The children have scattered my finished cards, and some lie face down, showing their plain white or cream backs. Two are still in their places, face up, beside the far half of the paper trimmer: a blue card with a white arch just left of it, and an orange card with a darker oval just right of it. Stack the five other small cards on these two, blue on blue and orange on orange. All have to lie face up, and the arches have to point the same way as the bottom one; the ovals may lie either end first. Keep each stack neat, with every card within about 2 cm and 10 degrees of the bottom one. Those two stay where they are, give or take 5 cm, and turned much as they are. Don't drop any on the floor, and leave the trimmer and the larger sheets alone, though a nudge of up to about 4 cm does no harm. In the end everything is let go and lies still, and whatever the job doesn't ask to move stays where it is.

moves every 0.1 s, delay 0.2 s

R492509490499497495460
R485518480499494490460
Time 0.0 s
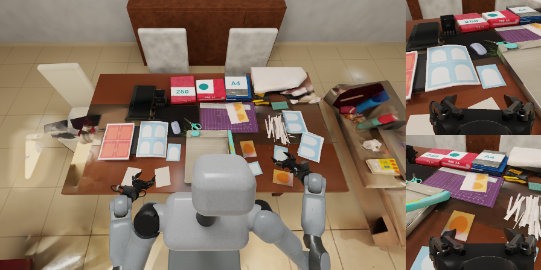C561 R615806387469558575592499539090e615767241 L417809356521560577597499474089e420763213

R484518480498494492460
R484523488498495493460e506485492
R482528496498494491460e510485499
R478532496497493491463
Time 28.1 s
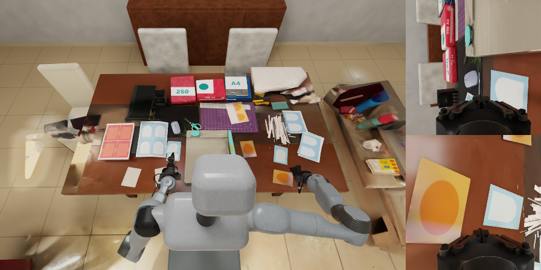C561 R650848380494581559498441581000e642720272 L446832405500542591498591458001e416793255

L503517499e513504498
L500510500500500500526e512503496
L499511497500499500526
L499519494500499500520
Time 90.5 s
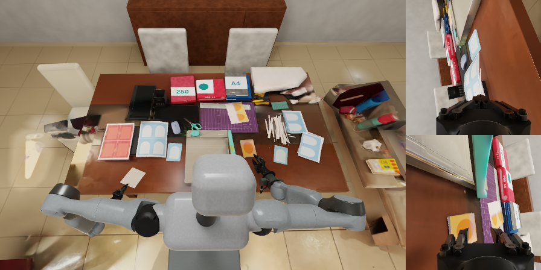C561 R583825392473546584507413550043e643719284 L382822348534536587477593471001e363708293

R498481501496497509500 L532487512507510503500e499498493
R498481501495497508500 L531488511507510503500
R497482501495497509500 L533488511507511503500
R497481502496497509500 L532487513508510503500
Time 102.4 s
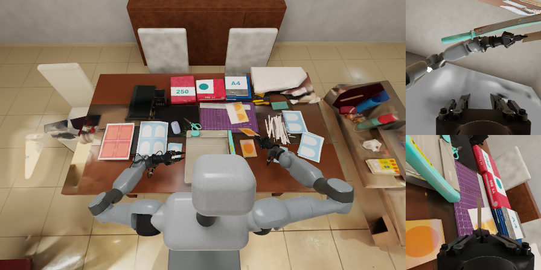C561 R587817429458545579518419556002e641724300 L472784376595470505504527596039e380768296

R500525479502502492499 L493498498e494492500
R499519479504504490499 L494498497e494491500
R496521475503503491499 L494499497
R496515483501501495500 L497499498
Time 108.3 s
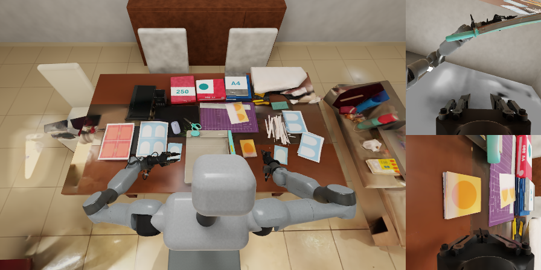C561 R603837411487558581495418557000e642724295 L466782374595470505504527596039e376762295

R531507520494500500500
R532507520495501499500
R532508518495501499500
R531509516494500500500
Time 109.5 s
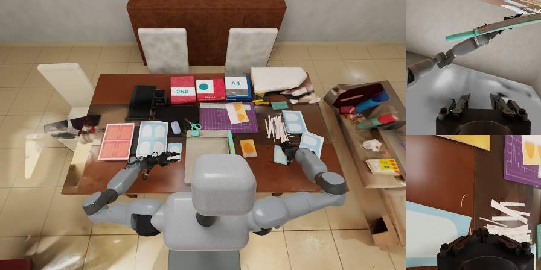C561 R640846426488576563494436576000e638727309 L466782374595470505504527596039e376762295

R513502503498500499500
R509502503498500500500
R508502502
R507502502498500500500
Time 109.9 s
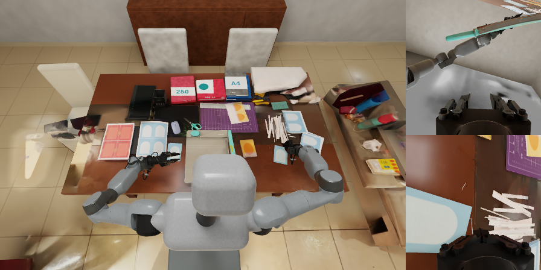C561 R645847427489579561494438579000e637728311 L466782374595470505504527596039e376762295

R506503500
R506502501498499500500
R505503500
R503502500
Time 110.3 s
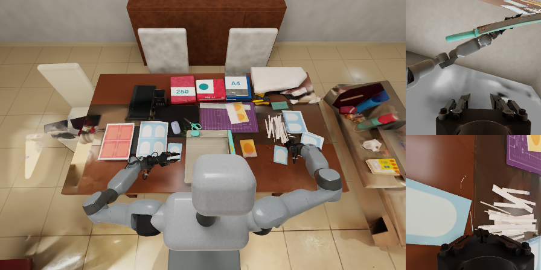C561 R649848428488580559494440580000e636729313 L466782374595470505504527596039e376762295

R500503499
R499503498
R499503498
R499503498
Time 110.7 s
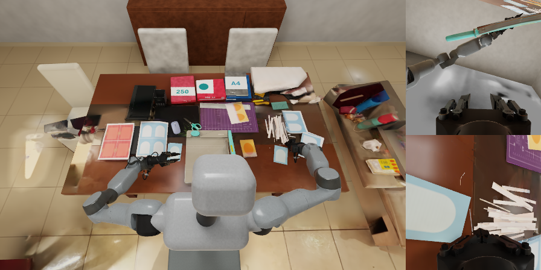C561 R650847428488580558494441580000e636729314 L466782374595470505504527596039e376762295

R499503498
R499502498
R499501499
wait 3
R500508499
R499513499
R499514498
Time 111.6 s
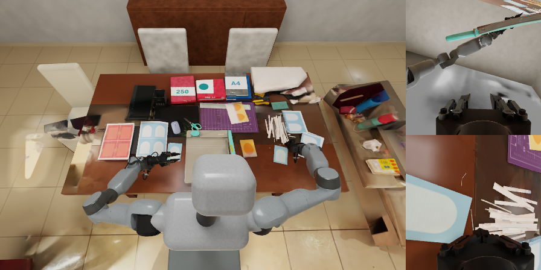C561 R650848428488581558494441581000e636729314 L466782374595470505504527596039e376762295

R499508500
R500506501
R500506502
R499506501
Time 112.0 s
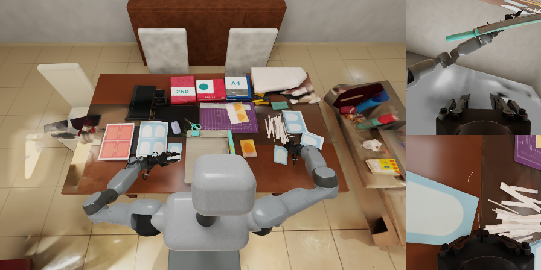C561 R650853427488581558494441581000e635731316 L466782374595470505504527596039e376762295

R500506500
R500506501
R500506501
R499505501
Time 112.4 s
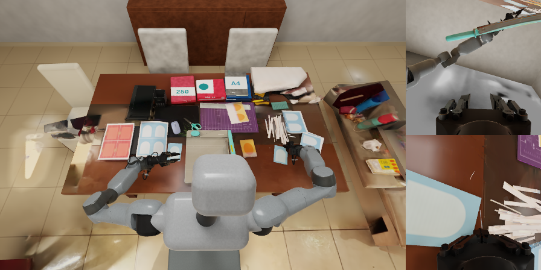C561 R650855427488581558494441581000e634732317 L466782374595470505504527596039e376762295

R500502501
hold
hold
hold
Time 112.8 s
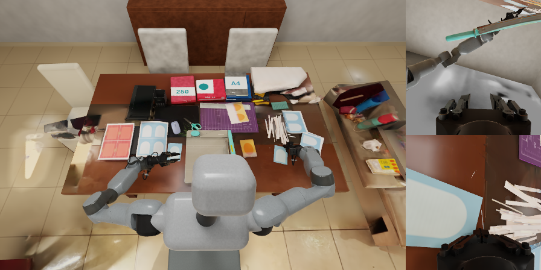C561 R650856428488581558494441581000e633733318 L466782374595470505504527596039e376762295

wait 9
R499502497494500498500
R498502495488500497500
R496502491491500498500
R494501488497500499500
R492502477
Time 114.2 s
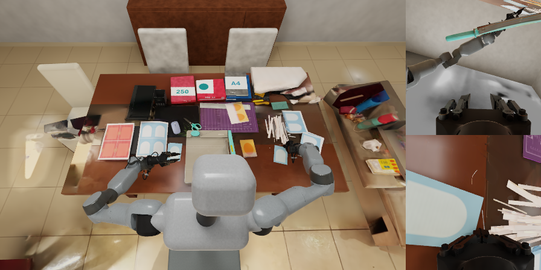C561 R650856427490585552494447585000e633733320 L466782374595470505504527596039e376762295

R490502468
R491502463
R491502462
R491502462
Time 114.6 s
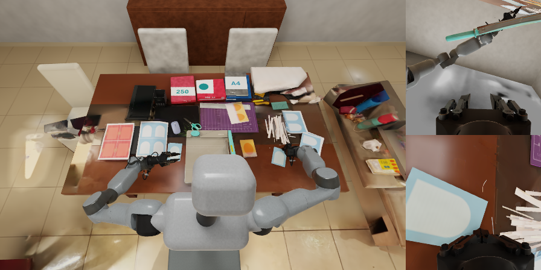C561 R646856419491586551493449586000e636729313 L466782374595470505504527596039e376762295

R491502462
R492502465
R494502469
R496502474
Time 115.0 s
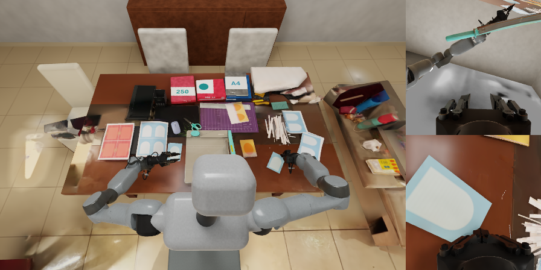C561 R641856407491586551493449586000e640725304 L466782374595470505504527596039e376762295

R498502483
R499502486
R499502486
R499502486
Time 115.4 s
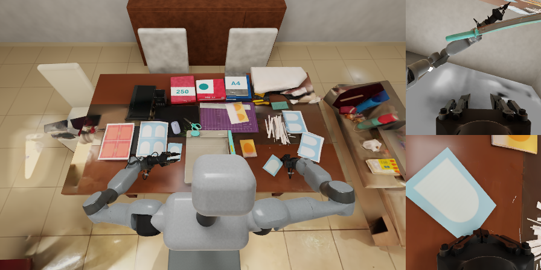C561 R639856400490586550493449586000e641723298 L466782374595470505504527596039e376762295

R499502487
R499502488
R499502488
R500502488
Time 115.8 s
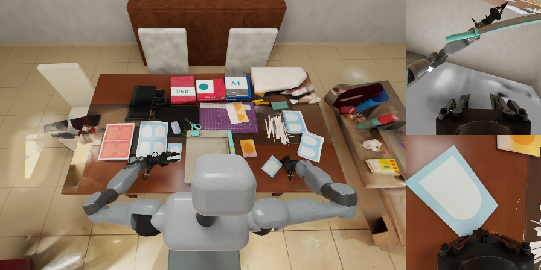C561 R638856396490586550493449586000e642722295 L466782374595470505504527596039e376762295

R500502490
R501502493
R501502495
R501502496
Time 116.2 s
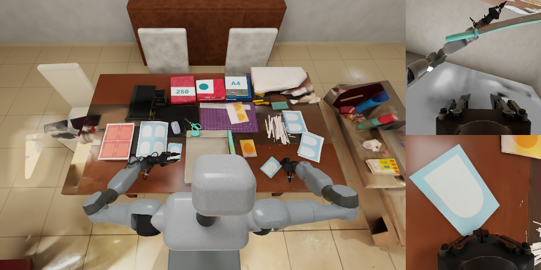C561 R637856394490586550493449586000e642722293 L466782374595470505504527596039e376762295

R502502496
R502502496
R501502496
R501502497
R501502497
R501502497
R501502497
R501502497
R501502497
R501502497
R501502497
R502495498
R503488499
R489483506502495498500
R473479517507491497500
